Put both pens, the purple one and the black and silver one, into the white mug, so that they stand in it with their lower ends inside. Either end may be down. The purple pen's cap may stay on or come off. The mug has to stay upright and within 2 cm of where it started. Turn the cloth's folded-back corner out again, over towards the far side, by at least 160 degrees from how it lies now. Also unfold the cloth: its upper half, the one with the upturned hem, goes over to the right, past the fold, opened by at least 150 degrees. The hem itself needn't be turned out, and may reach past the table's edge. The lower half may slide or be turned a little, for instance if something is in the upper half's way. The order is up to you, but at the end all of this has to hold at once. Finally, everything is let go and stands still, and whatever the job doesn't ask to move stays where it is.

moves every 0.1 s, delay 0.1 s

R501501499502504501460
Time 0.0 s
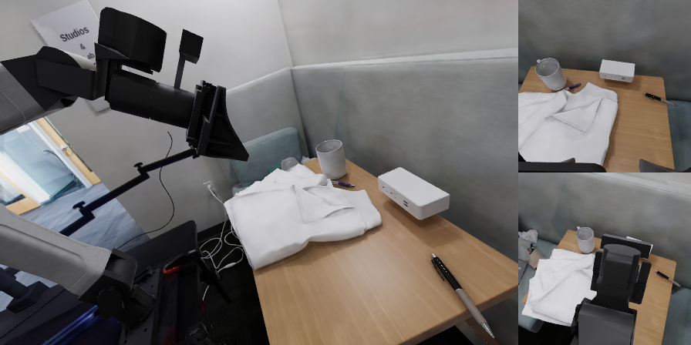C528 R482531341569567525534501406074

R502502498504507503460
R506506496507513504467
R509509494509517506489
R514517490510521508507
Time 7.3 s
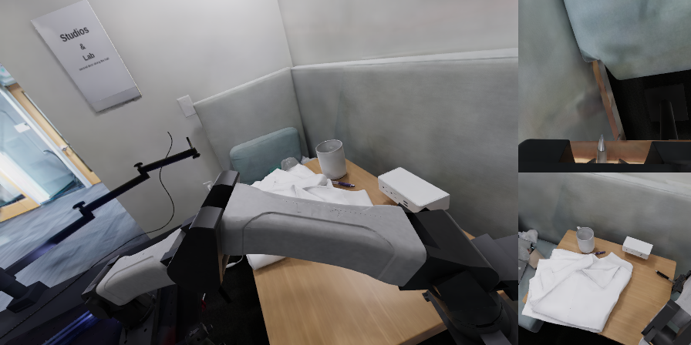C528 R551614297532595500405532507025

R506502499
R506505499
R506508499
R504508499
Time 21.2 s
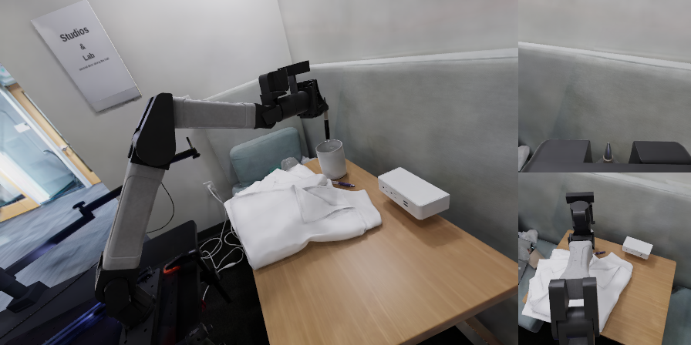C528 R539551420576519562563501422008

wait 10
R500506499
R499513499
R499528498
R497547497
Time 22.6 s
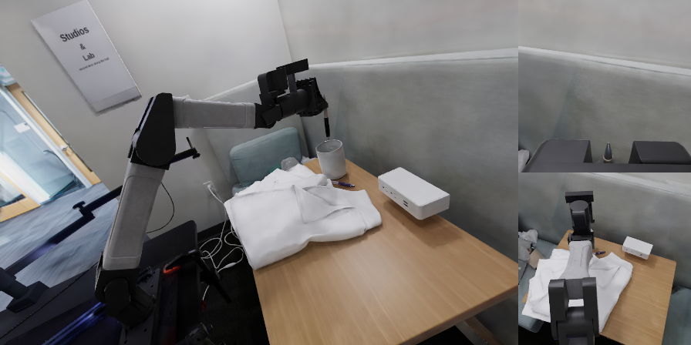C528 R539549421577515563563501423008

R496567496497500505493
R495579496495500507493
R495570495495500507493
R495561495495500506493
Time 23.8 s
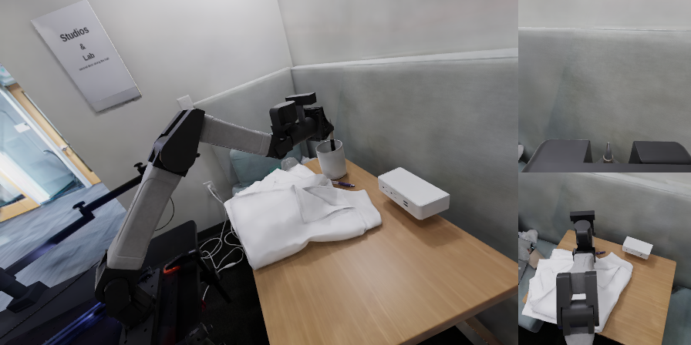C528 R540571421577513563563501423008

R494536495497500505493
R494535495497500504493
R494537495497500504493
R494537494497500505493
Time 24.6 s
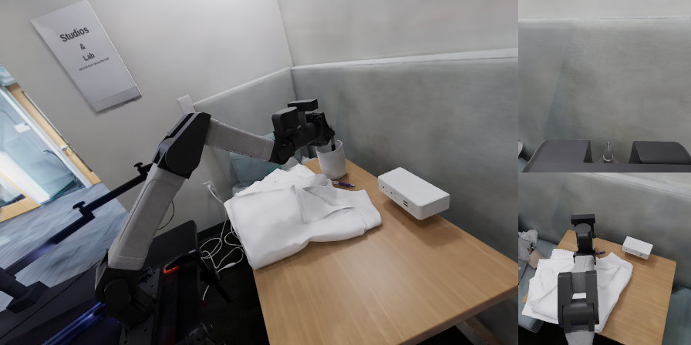C528 R540575421577514563563501423008

R494528495497500504493
R495525495497500504493
R497517497498500503493
R499506498
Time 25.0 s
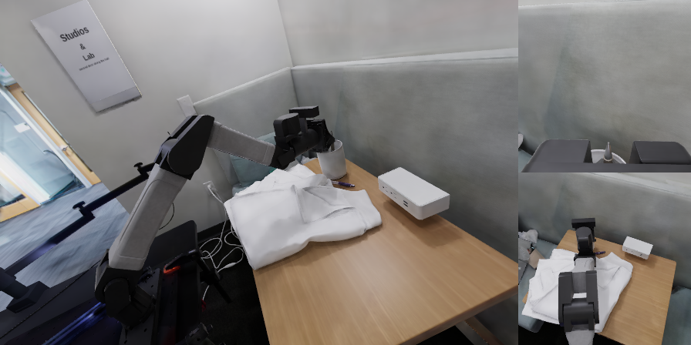C528 R538581420576518562563501423008

hold
R500498500
R500498500
R500498500
R500498500
R500498501
R500498501
R500498501
R500498500
R500497500
R500497500500500500517
R500498500500500500517
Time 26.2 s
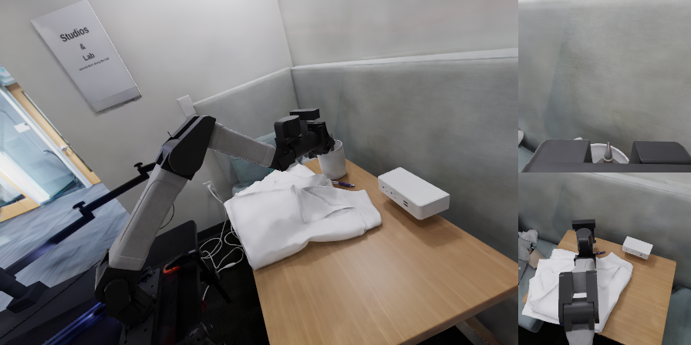C528 R538582420576519562563501423008

R500498500500500500515
R500498500
R500497500
R500497500
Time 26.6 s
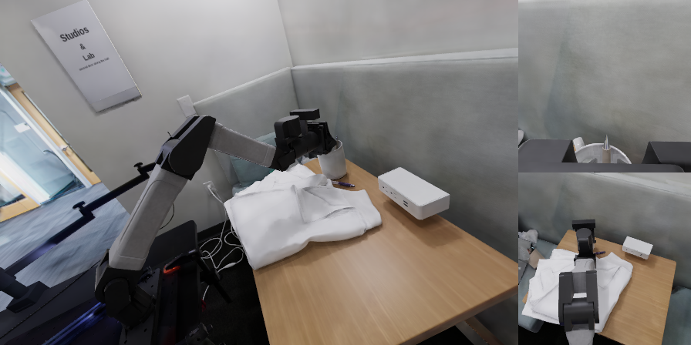C528 R538583420576519562563501423022

R500497500
R500497500
R500493500
R500489500
R496478497
R492467493
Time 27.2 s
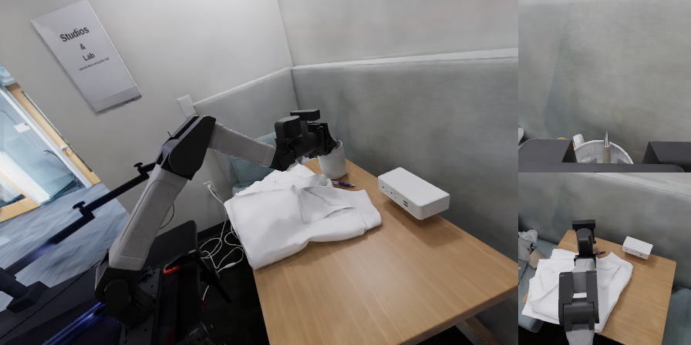C528 R537584419576521562563501423022

R485453488502500497500
R481444485503500496500
R488452490504500496500
R496465497504500496500
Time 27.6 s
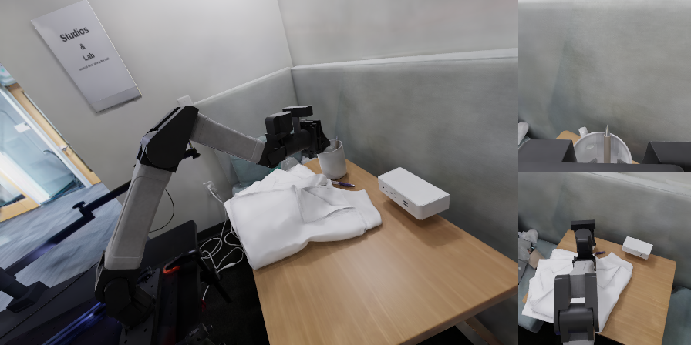C528 R532577415575523562563501423022

R500480500503500497500
R500490500
R500489501
R501487501502500497500
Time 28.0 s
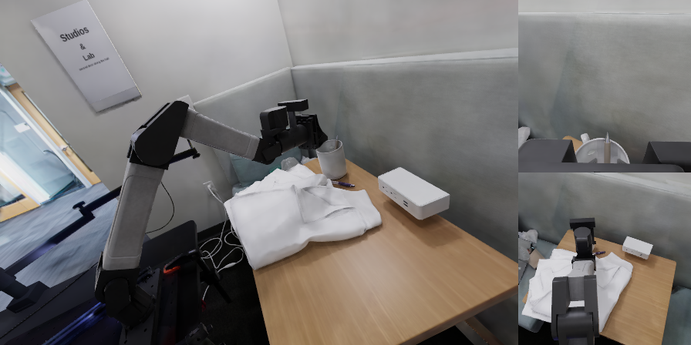C528 R531573414575522562563501423022

R501488501
R501490501
R501493500
R501497500
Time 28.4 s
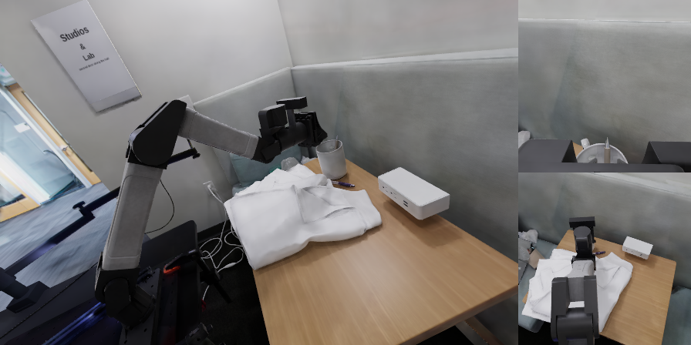C528 R531570414576519562563501423023

hold
hold
hold
R497500499496500500478
R494500498491500499478
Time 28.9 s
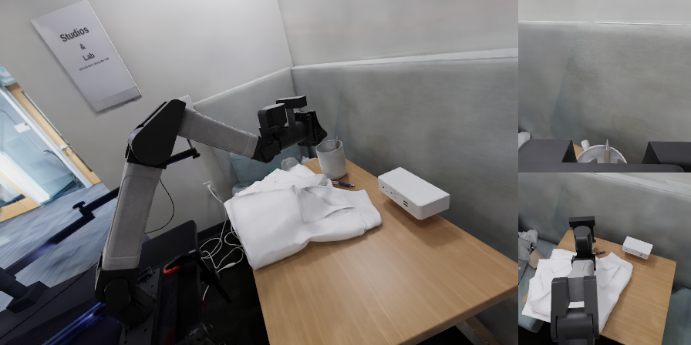C528 R531570414576519562563501423016

R489501494485500498491
R484502493481500496500
R477506491477500496500
R474511488475501495500
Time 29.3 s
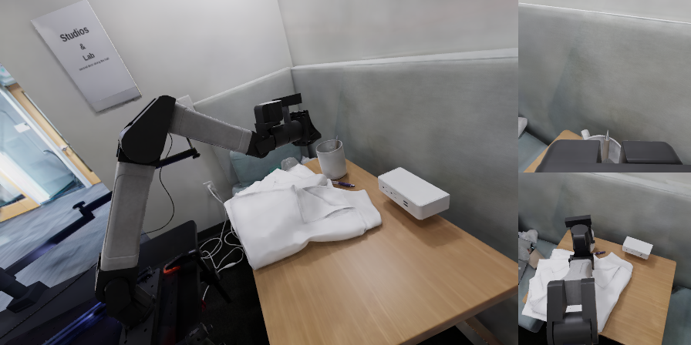C528 R527570413575527561565491424000

R471517484473501495500
R470521480472502494500
R469524478472502494500
R468525476473502495500
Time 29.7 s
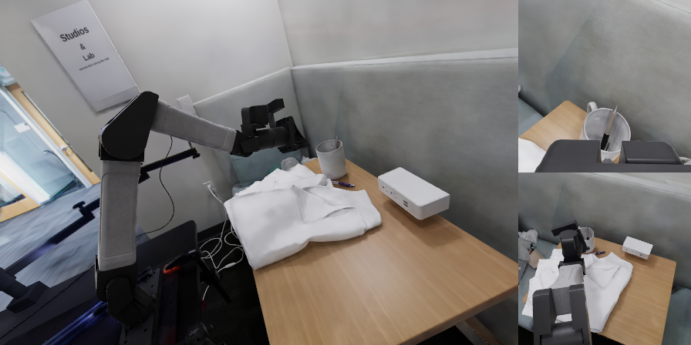C528 R516574409575538554565471430000

R478518481479503496500
R480518481480503495500
R478520479478503495500
R480518482481502496500
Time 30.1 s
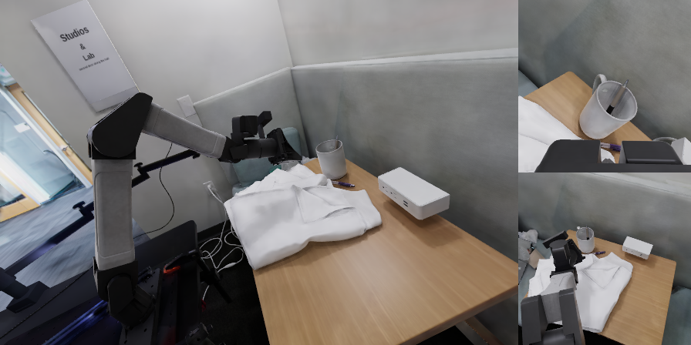C528 R508580405576546547565457437000

R478521482480502496500
R477523480477502496500
R483518483481502496500
R484520484480502496500
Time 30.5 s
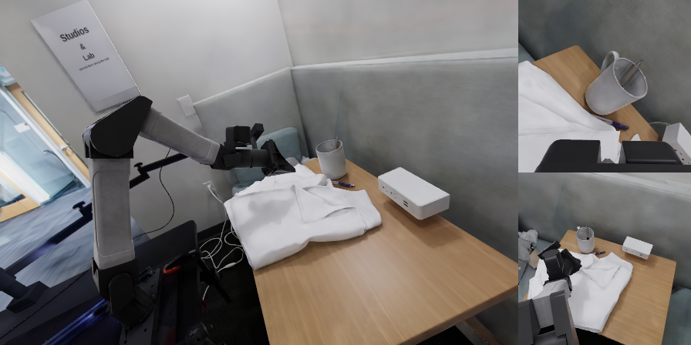C528 R499587400577552537563443448000

R485523483479502496500
R486525483480502497500
R487530483479501499500
R489534483478502499500
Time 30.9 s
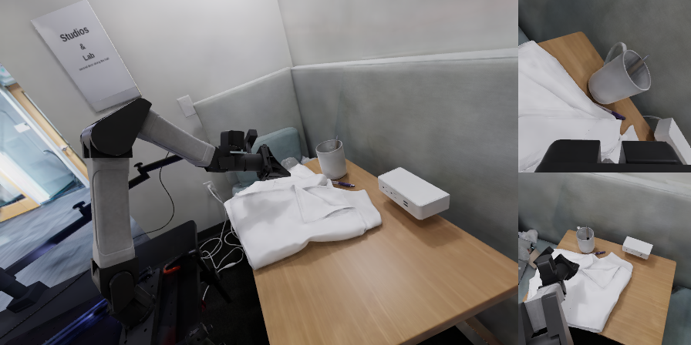C528 R496588399580552531560434454000

R490537483478502500500
R491535486481501500500
R495528490483501499500
R498524492484501499500
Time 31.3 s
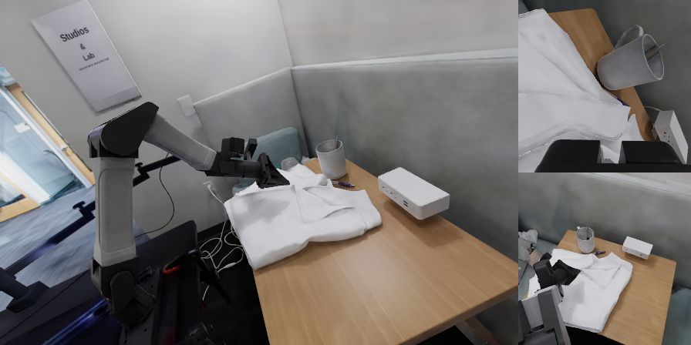C528 R493594395581555522559427465000

R499524493484501499500
R500523496485501499500
R501521497485500499500
R500519497488500499500
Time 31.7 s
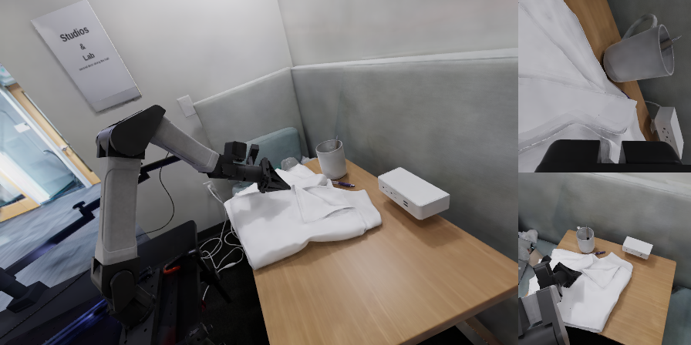C528 R492598393581557515558423473000

R500516498490500499500
R500515498492500499500
R500514499493500500500
R499515499494500500500
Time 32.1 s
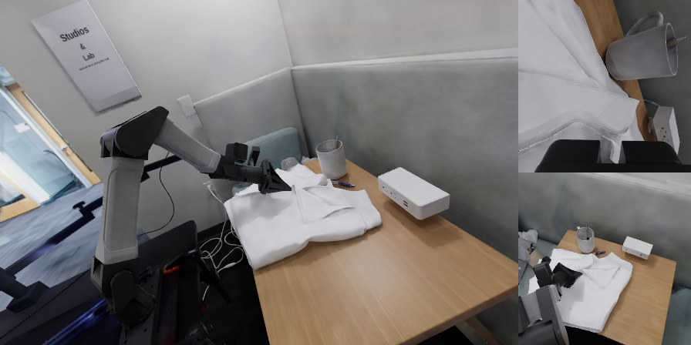C528 R493598393582556513558422477000

R499515499494500500500
R498513498495500501500
R499507499497500500500
hold
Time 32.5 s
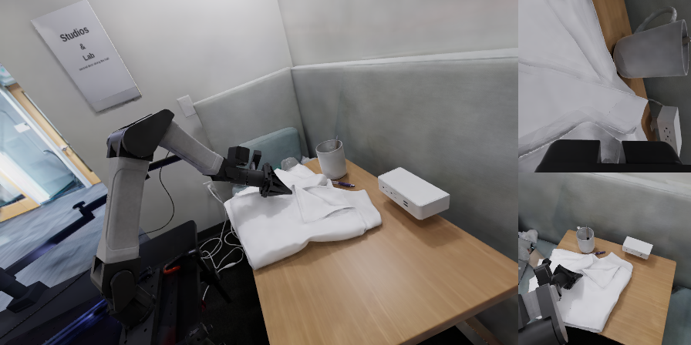C528 R492602392581557510558421481000

hold
hold
hold
hold
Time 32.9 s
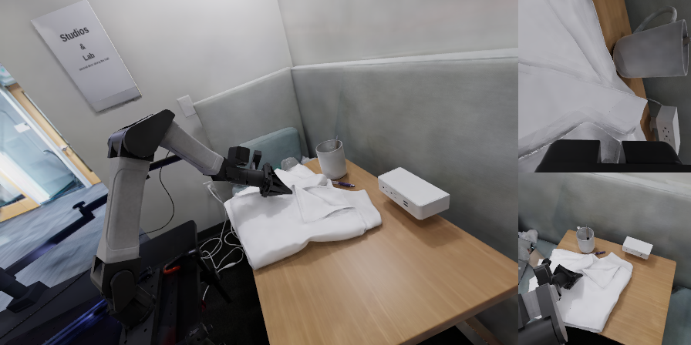C528 R492602393582557509557420481000

R503503501
R505504501
R507505501
R508505500
R508505500
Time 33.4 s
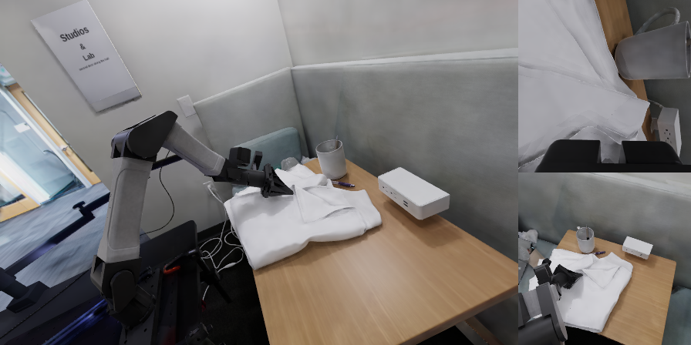C528 R493603394582556510557420481000

R508506500
R507505499
R506503497
R505501497
